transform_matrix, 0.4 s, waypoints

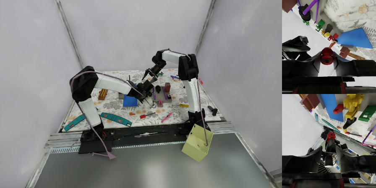R 313 -20 177, -29 72 -63, -37 -70 -62, 50. L 268 22 133, 71 -23 -66, -32 73 -60, 42. Camera -381 67 707, 73 -6 -69, -8 -100 0
right matrix: 0.881 -0.369 -0.295 0.313 -0.052 -0.696 0.716 -0.020 -0.469 -0.616 -0.633 0.177; gripper: 0.050
left matrix: -0.622 -0.323 0.714 0.268 -0.641 0.734 -0.226 0.022 -0.451 -0.598 -0.663 0.133; gripper: 0.042

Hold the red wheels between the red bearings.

right gripper: 0.051
left matrix: -0.588 -0.293 0.754 0.276 -0.661 0.712 -0.239 0.013 -0.467 -0.638 -0.612 0.153; gripper: 0.000
